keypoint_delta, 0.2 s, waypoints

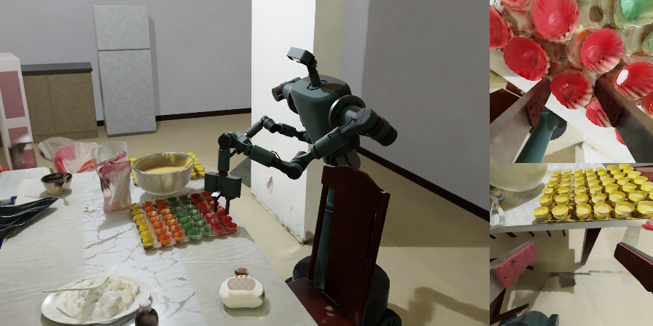R -105 756 2183, -75 60 -28, -32 5 95, 86. L -94 785 1601, -6 98 -16, -85 4 53, 46. Camera 827, 0 34 94, 100 0 0

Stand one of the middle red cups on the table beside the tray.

R500500500500500500500500499 L500501499506500498495501506
